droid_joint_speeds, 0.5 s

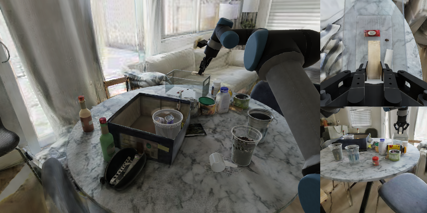R joints -216 -28 30 -105 -71 -55, 867 -360 163, 35 15 -93, 37 -93 -1, 22. Camera 107 520 520, 71 -53 -46, -61 -79 -3

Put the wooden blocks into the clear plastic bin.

[0.06, 0.30, -0.20, -0.11, -0.01, 0.06, 1.00]
